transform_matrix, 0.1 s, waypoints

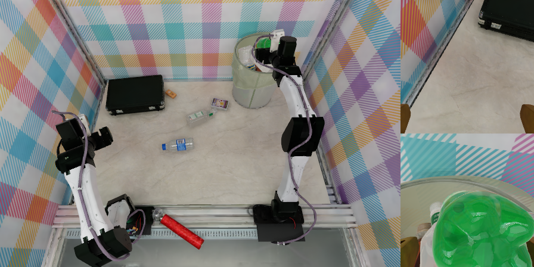R 642 -297 313, 95 4 -32, 8 -99 12, 85. L 235 415 253, 65 30 -70, 42 -91 0, 92. Camera -159 -1 970, 50 1 -87, 0 -100 -2
right matrix: 0.308 0.079 0.948 0.642 0.139 -0.990 0.037 -0.297 0.941 0.121 -0.316 0.313; gripper: 0.085
left matrix: 0.640 0.418 0.645 0.235 0.295 -0.909 0.295 0.415 0.710 0.001 -0.705 0.253; gripper: 0.092

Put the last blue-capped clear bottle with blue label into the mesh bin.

right matrix: 0.287 0.021 0.958 0.639 0.108 -0.994 -0.011 -0.313 0.952 0.107 -0.287 0.325; gripper: 0.086
left matrix: 0.643 0.412 0.646 0.235 0.289 -0.911 0.295 0.415 0.710 -0.003 -0.704 0.253
